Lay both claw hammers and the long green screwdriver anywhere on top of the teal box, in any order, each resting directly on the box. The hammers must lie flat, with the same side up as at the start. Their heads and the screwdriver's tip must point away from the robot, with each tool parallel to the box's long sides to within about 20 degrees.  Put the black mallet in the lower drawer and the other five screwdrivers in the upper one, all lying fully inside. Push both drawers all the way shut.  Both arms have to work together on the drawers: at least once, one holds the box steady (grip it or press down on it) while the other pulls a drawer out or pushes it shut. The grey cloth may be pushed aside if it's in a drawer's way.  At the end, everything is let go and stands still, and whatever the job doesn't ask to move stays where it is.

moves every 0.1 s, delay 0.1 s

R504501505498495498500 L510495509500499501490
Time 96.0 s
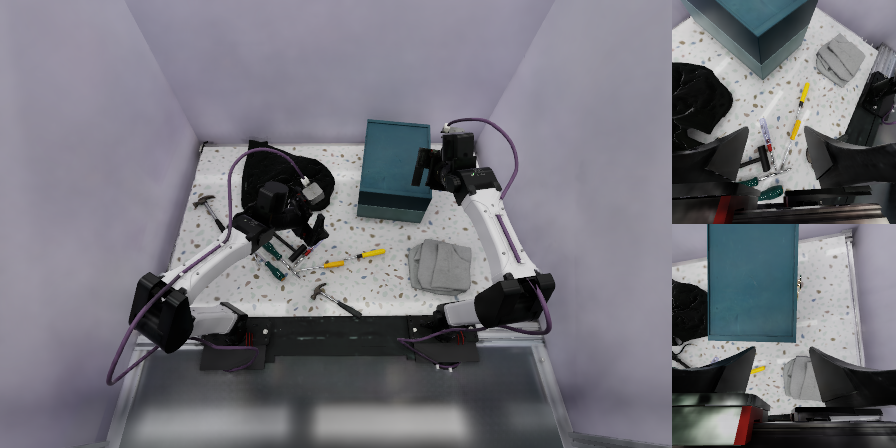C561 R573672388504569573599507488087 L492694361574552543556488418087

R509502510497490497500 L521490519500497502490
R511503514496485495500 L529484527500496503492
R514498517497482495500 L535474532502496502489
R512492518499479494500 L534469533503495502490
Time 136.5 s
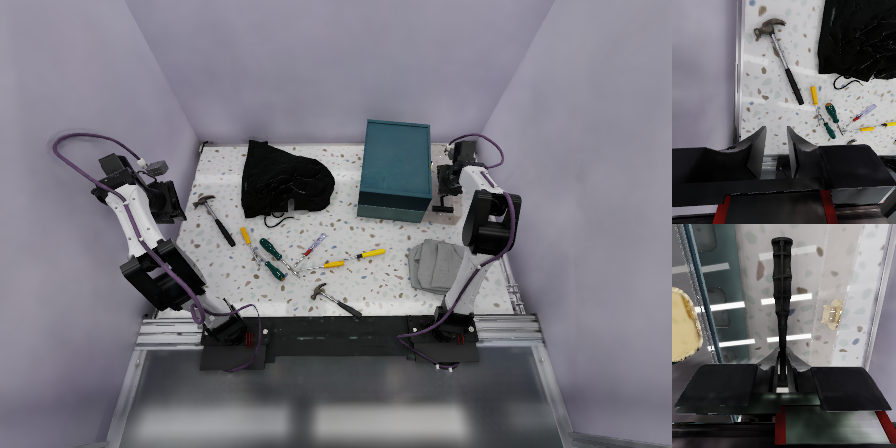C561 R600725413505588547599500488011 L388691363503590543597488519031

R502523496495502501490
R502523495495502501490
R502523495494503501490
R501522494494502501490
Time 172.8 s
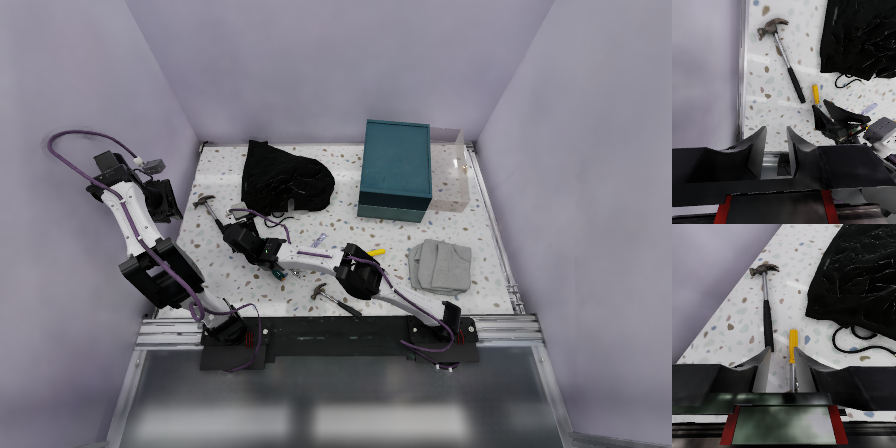C561 R422720370448543574585516550038 L387689363502591541598489519030

R506532512497501494500
R505530513497501495500
R505528513498500495500
R506526511498500496500
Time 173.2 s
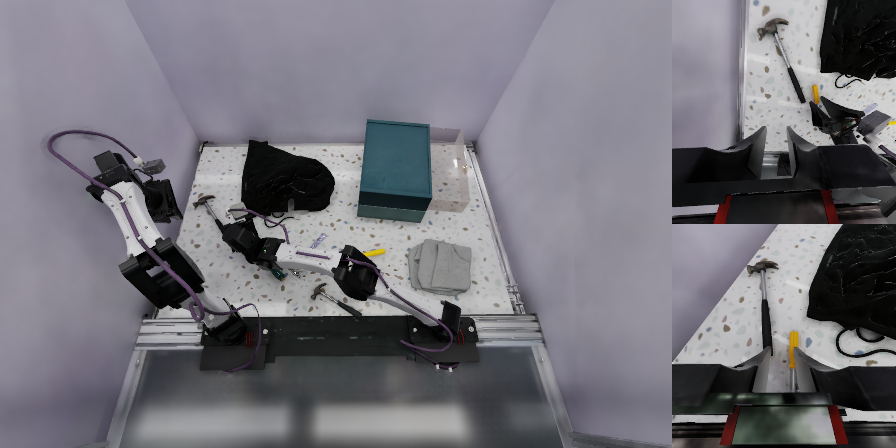C561 R421723372449543574585516550038 L387689363502591541598489519030

R507525509498500495500
R508523508498501496500
R507522507498501496500
R507522507497501496500
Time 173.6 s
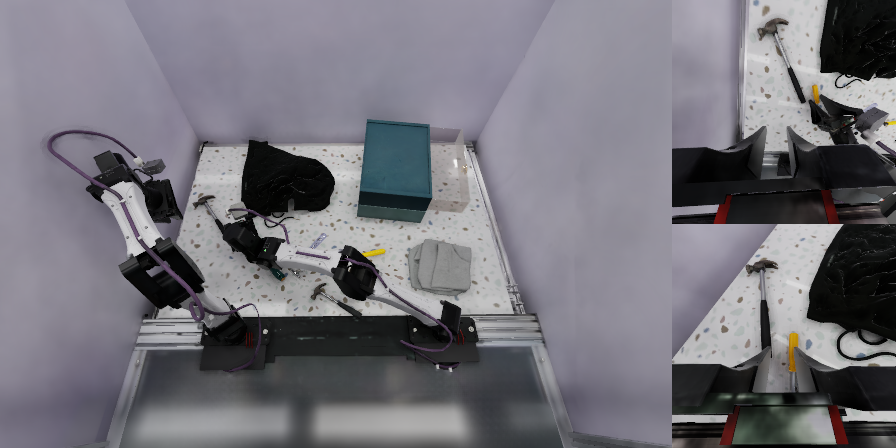C561 R420724373448543574585515550038 L387689363502591541598489519030

R507522507497501496500
R507520507498501496500
R507515505498501497500
R505510502
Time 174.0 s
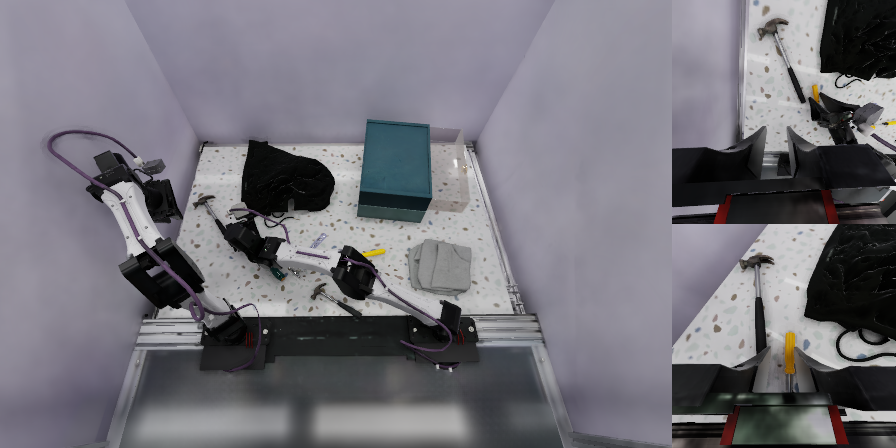C561 R421728375450545574586514550037 L387689363502591541598489519030

R502506498
R500503497
R499502497
R499502497
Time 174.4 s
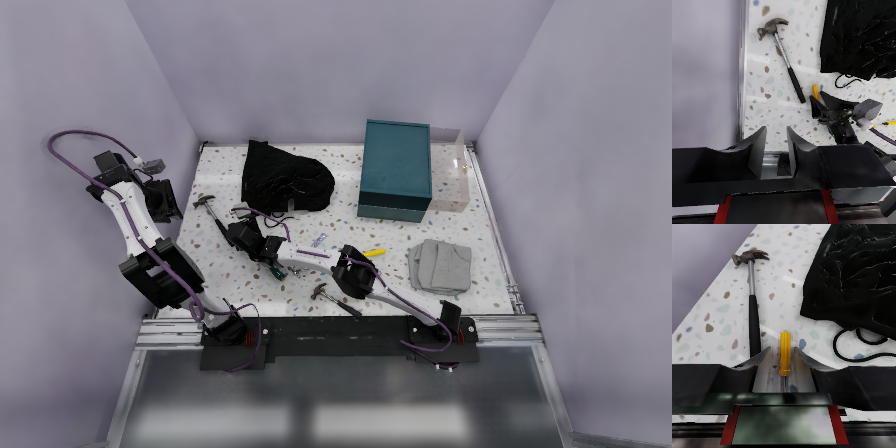C561 R422729376451546574586513549037 L387689363502591541598489519030

R499501497
R499501497
hold
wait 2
R500498501
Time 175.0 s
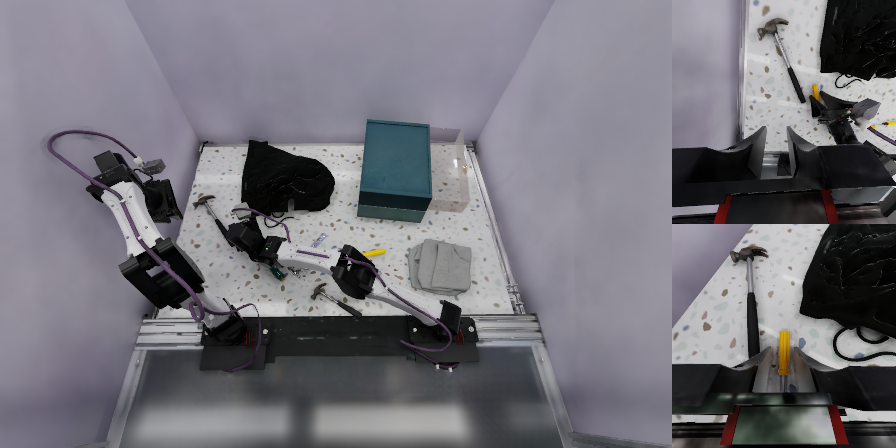C561 R423730375451547574586512549037 L387689363502591541598489519030

R500498501
R500498501
R499498500
R499498500
R499498500500500501463
R500498501500500501463
R500498501500500500476
R500498500500500500484
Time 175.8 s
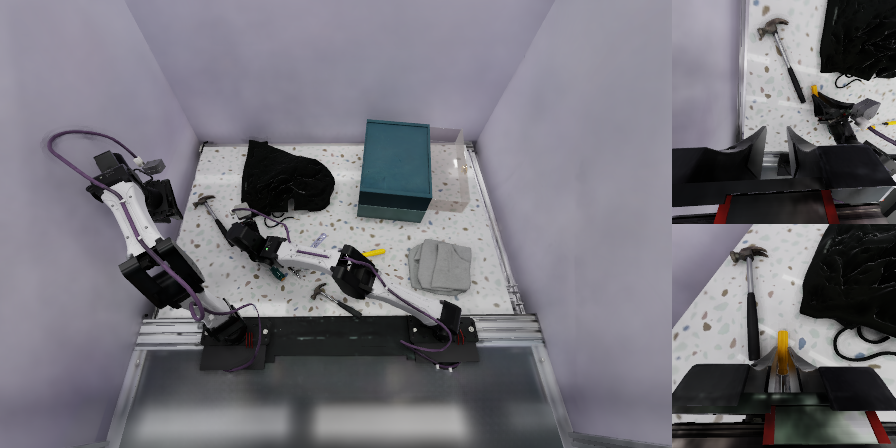C561 R423730375451547574586513549017 L387689363502591541598489519030

R500498499500499500484
R500498499500500500484
R503493496
R506489492
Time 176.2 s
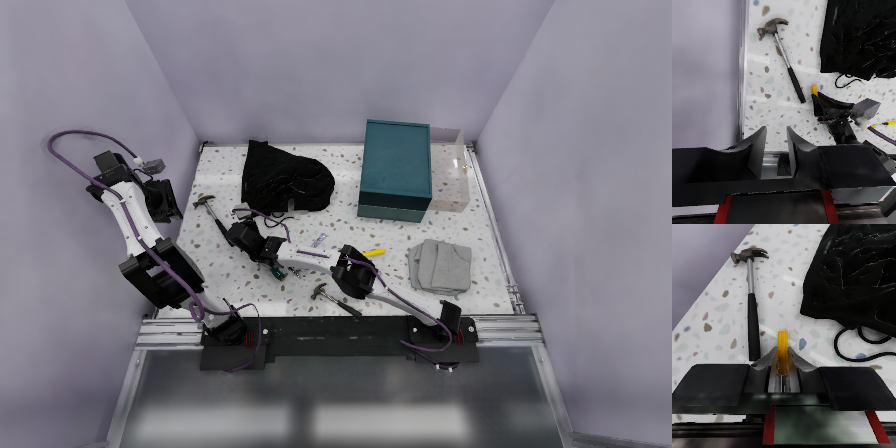C561 R422730375451546574586513549017 L387689363502591541598489519030

R511481487
R514473483
R516461476
R515449472
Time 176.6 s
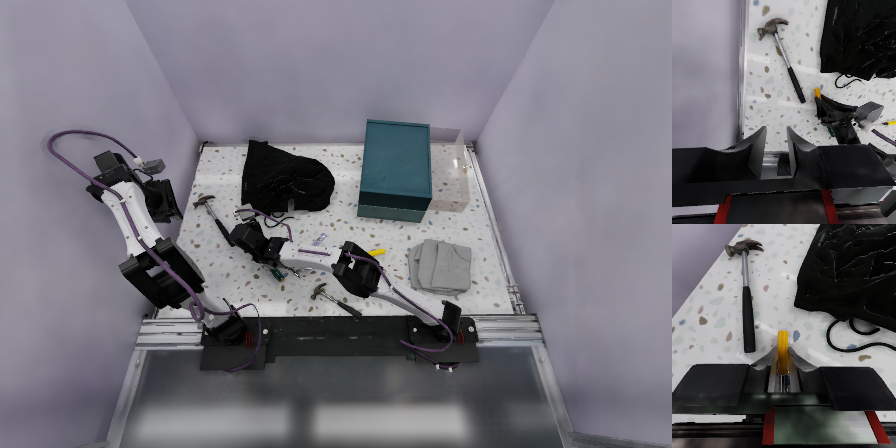C561 R428730372453550572587511549017 L387689363502591541598489519030

R515437470503500504490
R513427471504501507490
R507435482505502508490
R502449493504502508490
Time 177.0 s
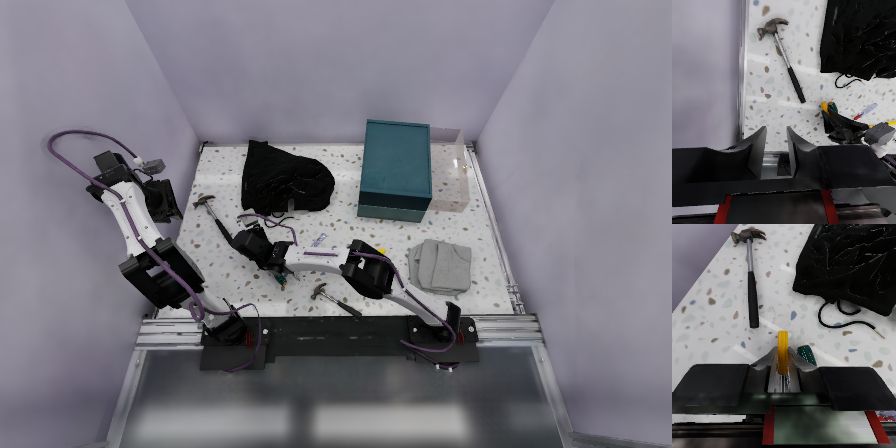C561 R434720362452552571586510551017 L387689363502591541598489519030

R499467501504503506490
R501481504503503503490
R501482503503503503490
R501482503503503503490
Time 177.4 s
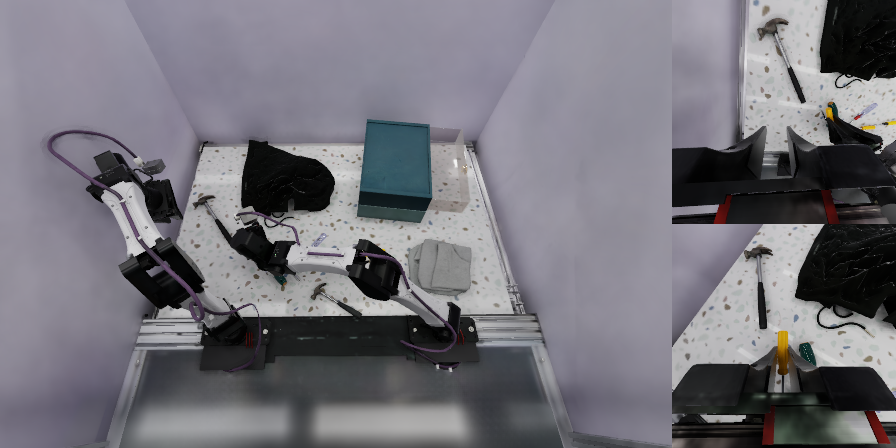C561 R433716362451550572586511550017 L387689363502591541598489519030

R500483503502502503490
R499483502502501503490
R499484501501500503490
R498485500501500503490
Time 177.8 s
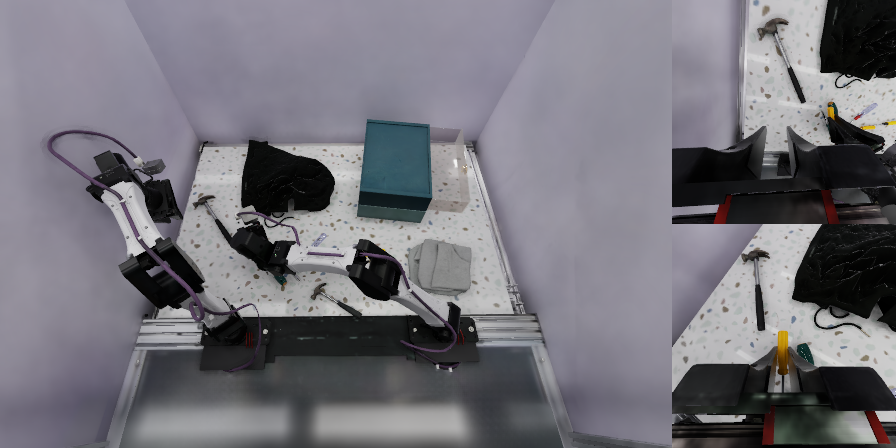C561 R434714362452549573586511549017 L387689363502591541598489519030

R498489500
R498496500
R498502499
R498504499
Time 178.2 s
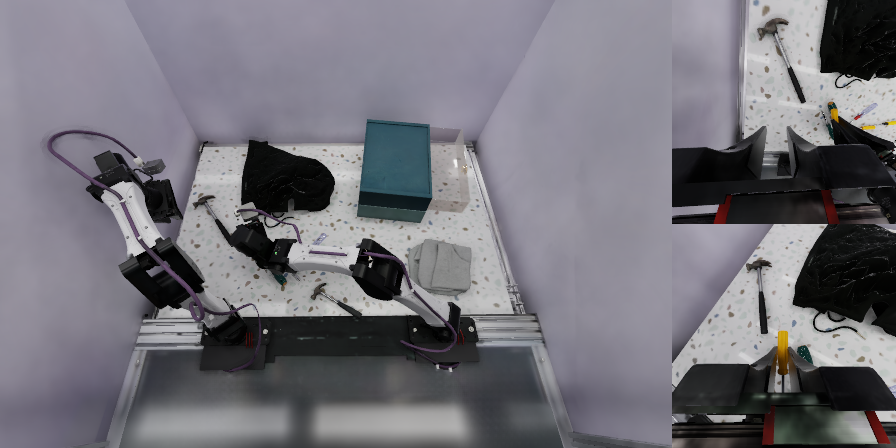C561 R434711362451547574586513549017 L387689363502591541598489519030

R498503499
R498503499
R498503499
R499503499
R498503499
R499503499
R499503499
R512498505500501499490
R525493512500502498490
R538489517499504496490
R534483516500503497490
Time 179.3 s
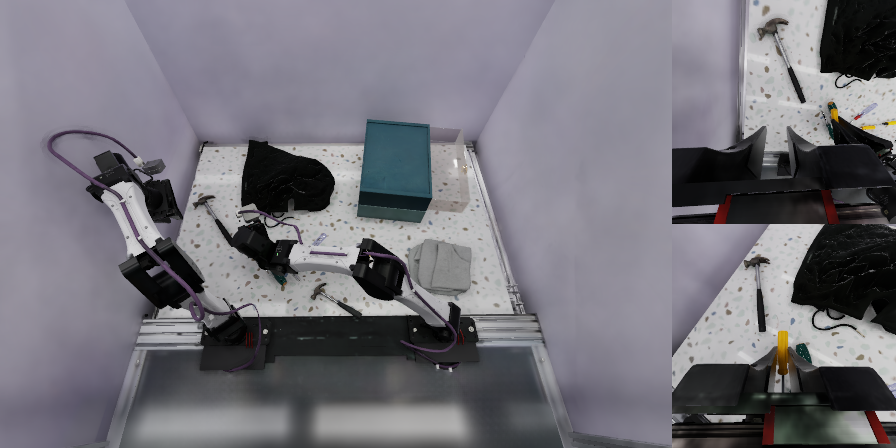C561 R436712362452548574587511549017 L387689363502591541598489519030

R536473523500504499490
R541475524500504498490
R547481523499504495490
R540488518499503495490
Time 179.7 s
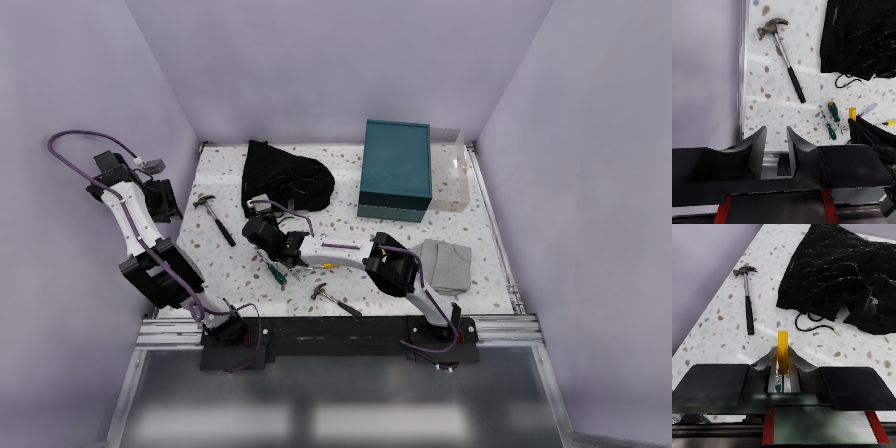C561 R447705368456548576589512544017 L387689363502591541598489519030

R540489518499502494490
R542491516498502492490
R548491517498502491490
R542492516498501492490
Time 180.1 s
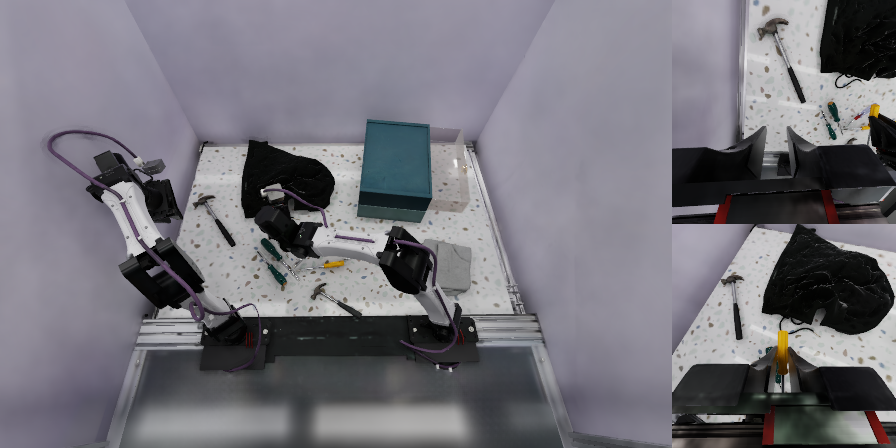C561 R456700373460548578591511540017 L387689363502591541598489519030

R544491516498502492490
R544491516498501492490
R549493516498502490490
R543496513498501491490
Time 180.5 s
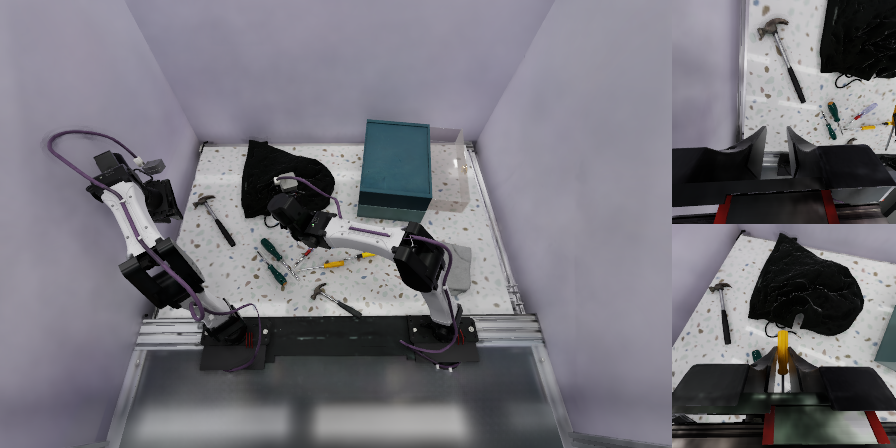C561 R465695378464549580593509536017 L387689363502591541598489519030

R544494514498501491490
R544495513497501491490
R549495514497501490490
R543497512497501491490
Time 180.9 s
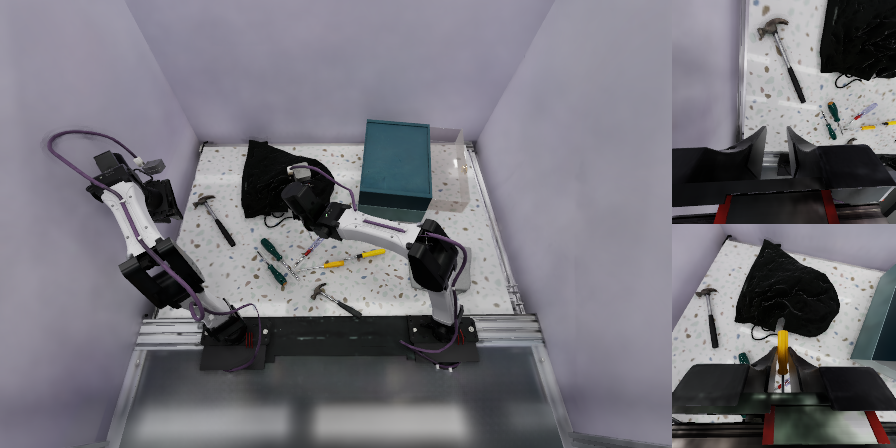C561 R475691383468550581594506533017 L387689363502591541598489519030

R544496512497501491490
R544496512497501491490
R548497513496501490490
R543499511497501491490
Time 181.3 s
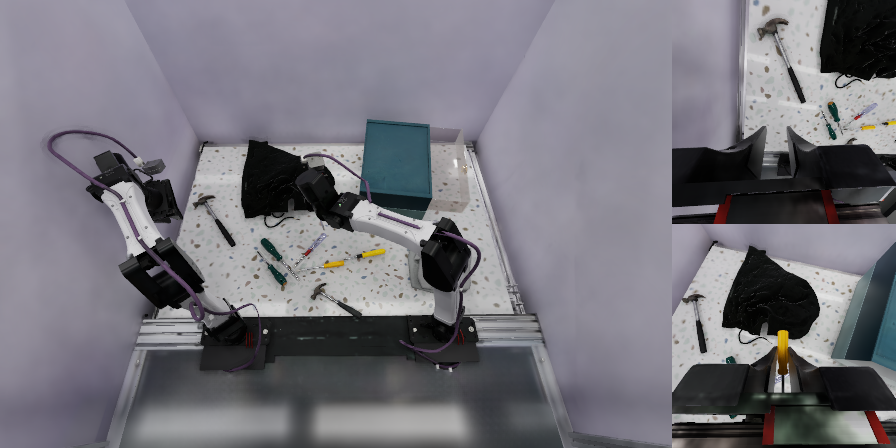C561 R486686388473550582596504529017 L387689363502591541598489519030

R544498511497501491490
R544499510497501491490
R548498512496501491490
R542500510496501492490
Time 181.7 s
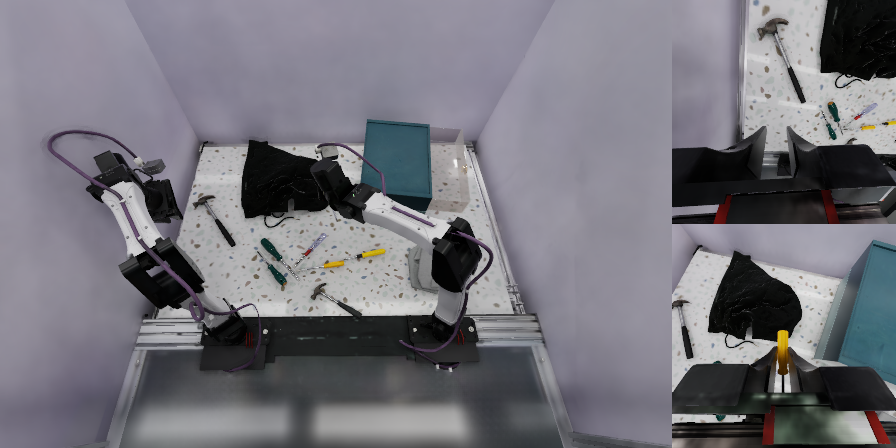C561 R498682394479551584597500524017 L387689363502591541598489519030

R543500510496501492490
R543501509496501491490
R547501511496501491490
R542502510496501492490
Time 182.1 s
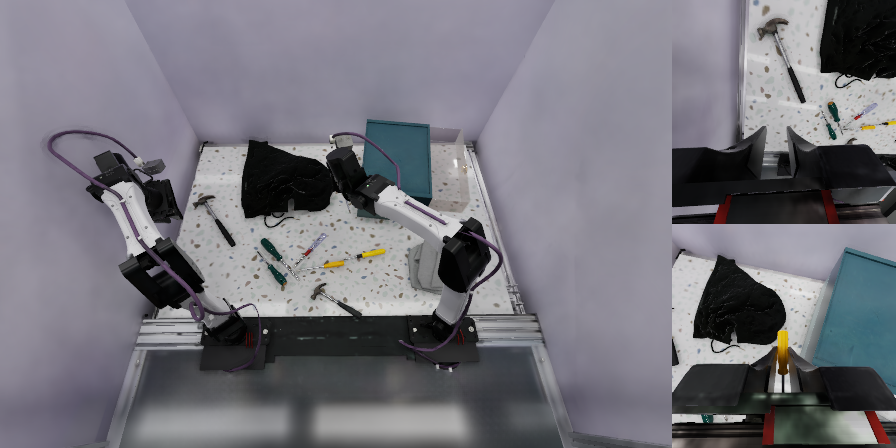C561 R507679399483551584598498521017 L387689363502591541598489519030

R543502510497501492490
R542503509497500492490
R546503511497501492490
R541504509496501493490
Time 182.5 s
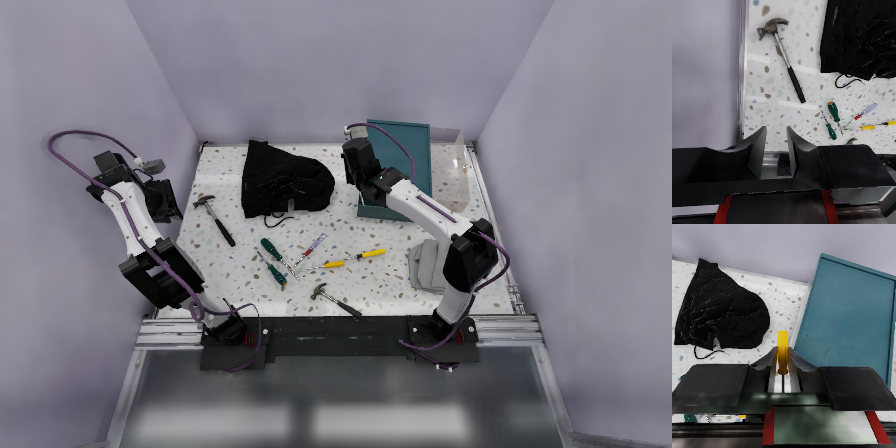C561 R520677405489551585599494516017 L387689363502591541598489519030

R541505510496501493490
R540507510496500493490
R545505512497500493490
R540505510497500494490
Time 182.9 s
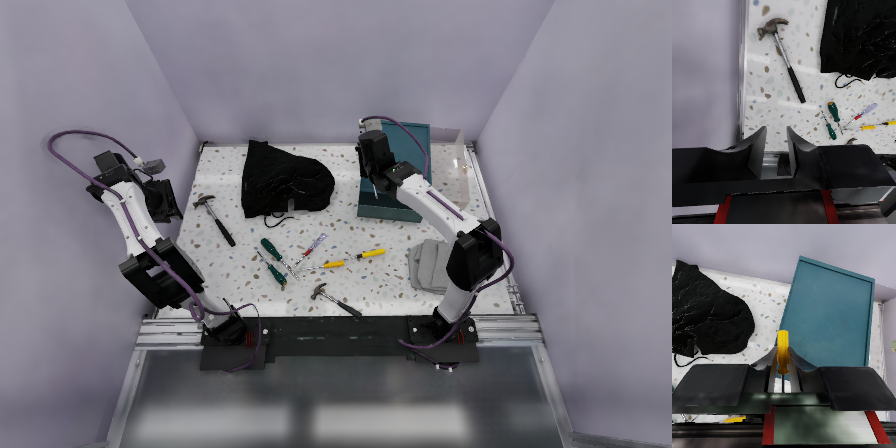C561 R531676410495552585599490512017 L387689363502591541598489519030

R540505510498500494490
R538506510498500494490
R542507513498500494490
R537505512499500495490
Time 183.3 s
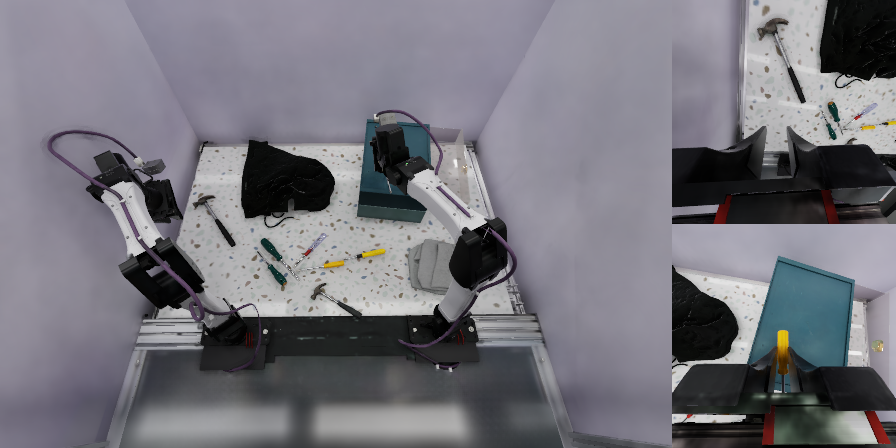C561 R543676414500552585599487508017 L387689363502591541598489519030

R537506513499500495490
R536507515500500495490
R541509518500500495490
R536510516499500496490
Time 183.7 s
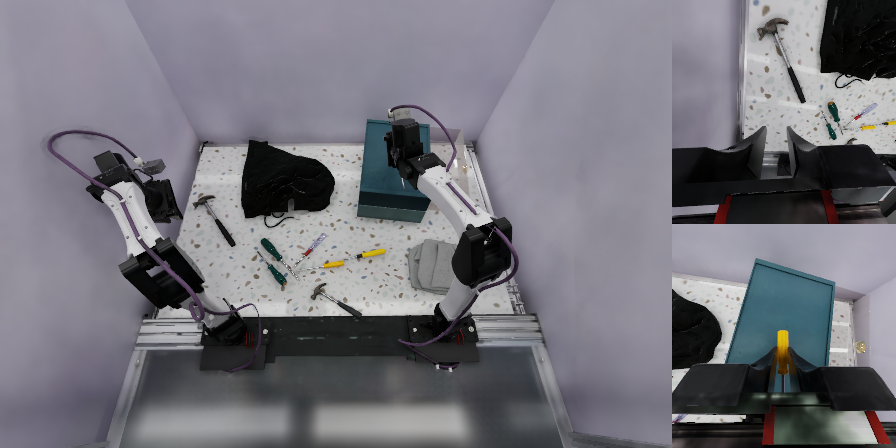C561 R554675419505551586599484504017 L387689363502591541598489519030

R536513517499500496490
R535516518498500495490
R539517522498500495490
R534518519497500495490
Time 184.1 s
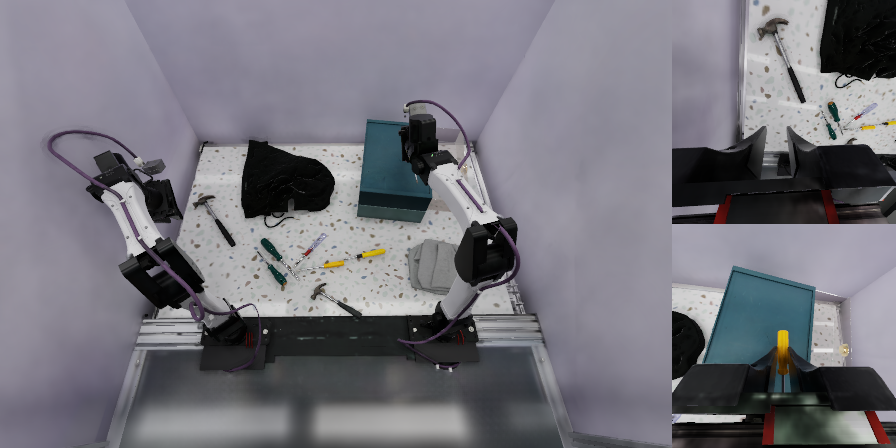C561 R565675423510549587598482499017 L387689363502591541598489519030

R535516521498500495490
R534509522500500496490
R539505526502500496490
R535504523501500496490
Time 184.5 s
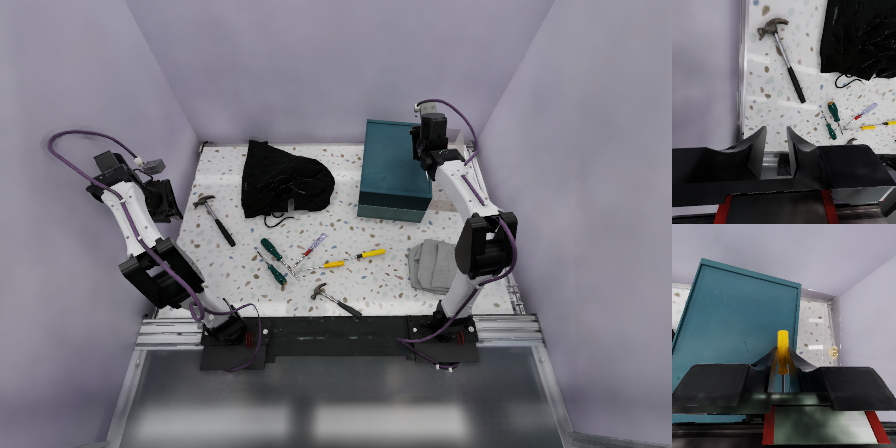C561 R574678427514550585598479497017 L387689363502591541598489519030

R536506523501500496490
R536507523501500496490
R540507526501500495490
R536508521500500496490
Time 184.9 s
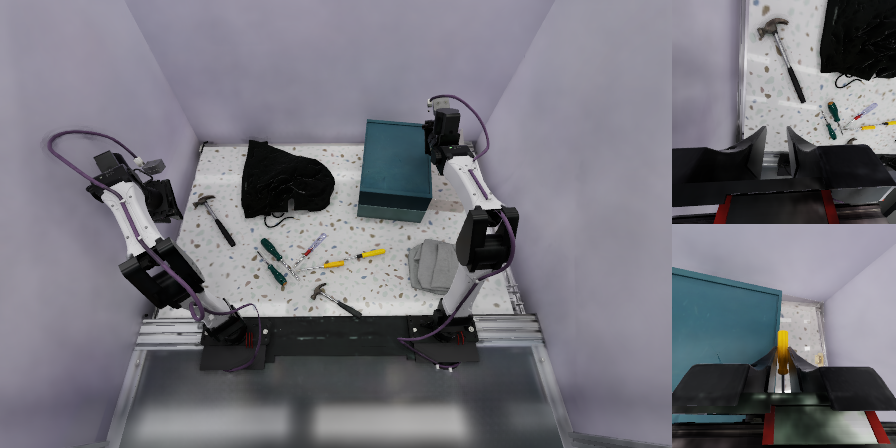C561 R586678433519548586597476492017 L387689363502591541598489519030

R537508522500500496490
R537508522501500496490
R541508525501500496490
R536509521501500496490
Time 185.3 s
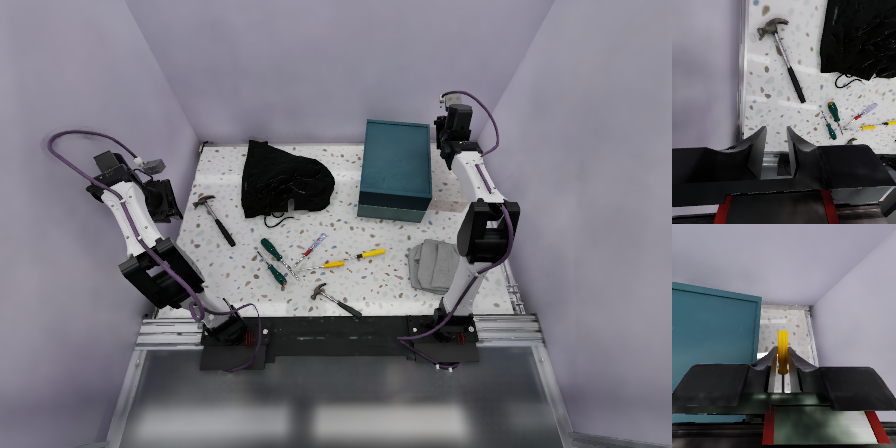C561 R597679439524546586596474488017 L387689363502591541598489519030

R530522518500500496490
R523533516500499497490
R518537516500498497490
R514549512499498498490
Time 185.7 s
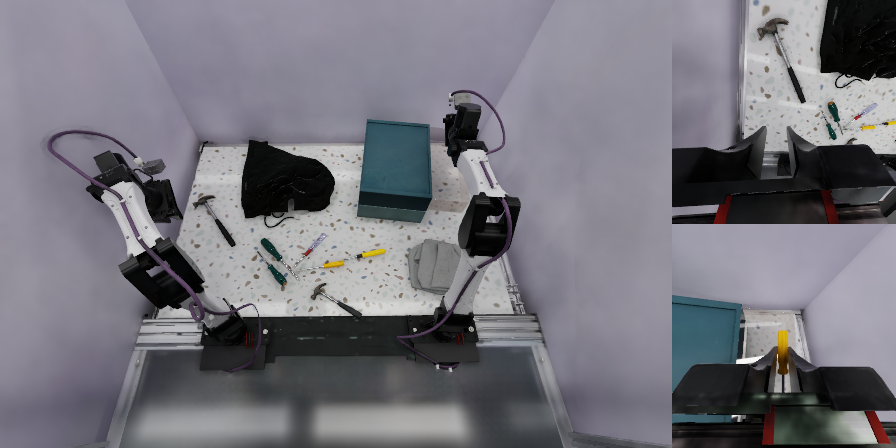C561 R604682443527543586595472485017 L387689363502591541598489519030

R512555508497498498490
R508554506497498499490
R506541505498497499490
R506535504499497499490
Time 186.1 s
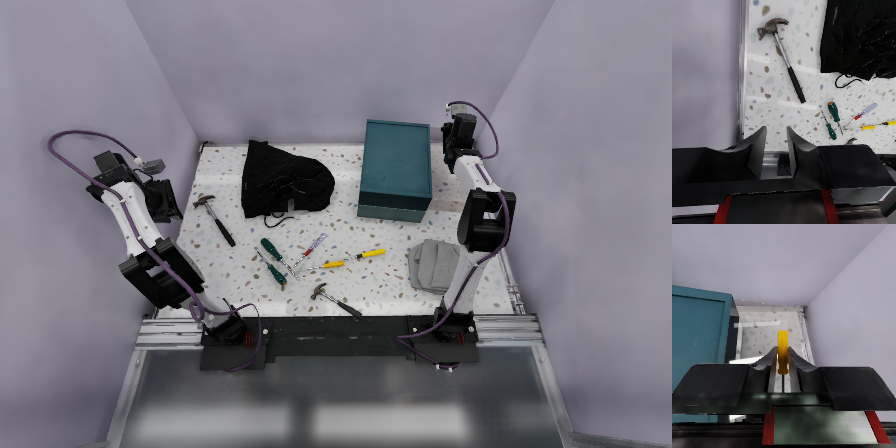C561 R606693444527544585595471485017 L387689363502591541598489519030

R506530504
R506531504
R507534502497498499490
R506535500496498499490
